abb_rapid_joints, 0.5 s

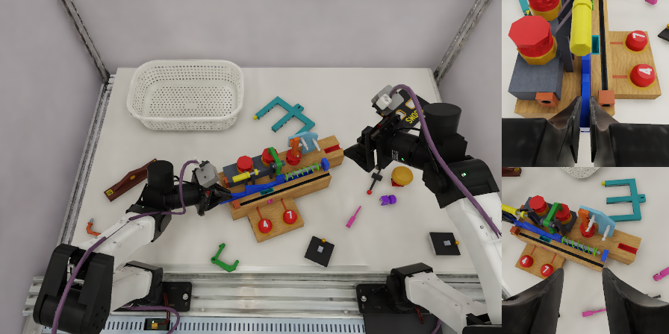R joints 11 55 65 -38 -30 -11, 262 -166 294, 63 65 -42, 69 -72 -7, 44. L joints -14 64 18 20 52 21, 237 119 101, 35 -90 -26, -93 -37 2, 9. Camera -182 46 958, 50 1 -86, 1 -100 -1
T_ROB_R: MoveAbsJ [11.4,55.3,64.7,-37.7,-30.5,-11.2], vmax, fine, tool0;
T_ROB_R: g_MoveTo 43.8;
T_ROB_L: MoveAbsJ [-13.5,64.4,18.2,20.1,52.3,20.8], vmax, fine, tool0;
T_ROB_L: g_MoveTo 8.7;

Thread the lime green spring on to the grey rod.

T_ROB_R: g_MoveTo 44.4;
T_ROB_L: MoveAbsJ [-13.3,66.3,17.0,23.3,52.8,21.0], vmax, fine, tool0;
T_ROB_L: g_MoveTo 0.0;
